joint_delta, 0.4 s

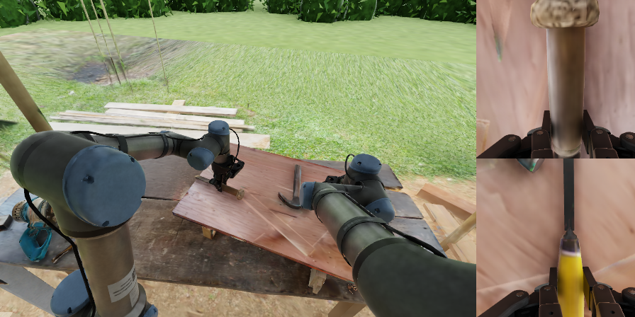R joints -84 -87 -126 -57 90 -34, 415 -397 119, 0 0 -100, 63 -78 0, 25. L joints -102 -105 -105 -60 90 98, 509 68 116, -1 1 -100, -94 34 1, 29. Camera -113 -142 844, 74 16 -65, 22 -98 0

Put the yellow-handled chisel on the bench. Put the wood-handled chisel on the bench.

R500522525455500500475 L500519520463500500471
